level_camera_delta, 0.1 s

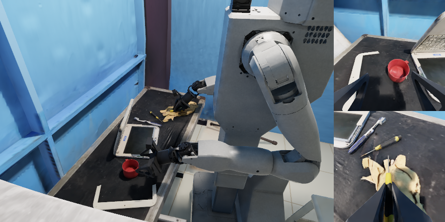R 51 790 1169, -69 72 -11, -14 1 99, 14. L -112 714 653, -91 40 11, 12 0 99, 89. Camera 824, 0 56 83, 100 0 0

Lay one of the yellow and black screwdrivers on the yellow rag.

R500502500501500500516
